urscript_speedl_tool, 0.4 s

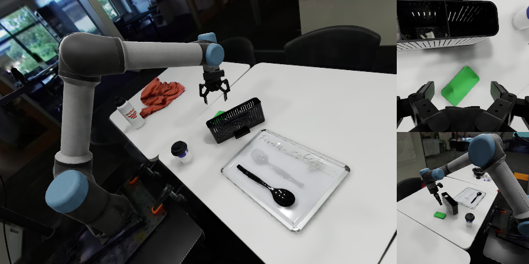R -143 541 818, -23 94 -25, -96 -26 -10, 85. Camera 677, -27 62 73, 92 40 0

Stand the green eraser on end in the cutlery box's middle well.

speedl(in_tool([-0.103, -0.035, 0.011, -0.11, 0.23, 0.80]), a=5)
rq_move(0)
